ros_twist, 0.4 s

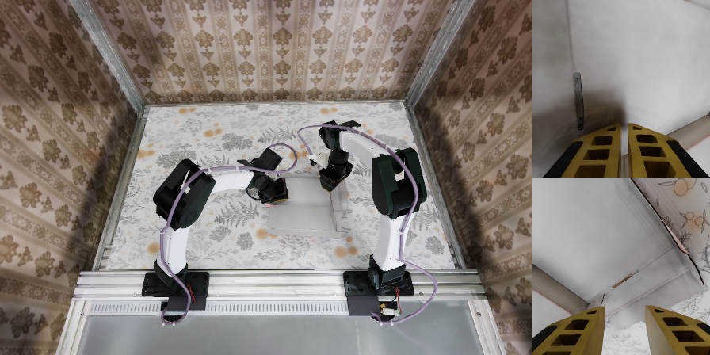R 315 -200 57, -14 -1 -99, 69 -72 -9, 29. L 290 -31 14, 3 -51 -86, 4 -86 51, 0. Camera -169 0 946, 50 3 -86, 0 -100 -3

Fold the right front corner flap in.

right_twist: {linear: {x: 0.050, y: -0.013, z: -0.017}, angular: {x: 0.08, y: -0.10, z: 0.64}}
right_gripper: {position: 0.031}
left_twist: {linear: {x: 0.000, y: 0.001, z: 0.000}, angular: {x: 0.00, y: 0.00, z: 0.01}}
left_gripper: {position: 0.000}
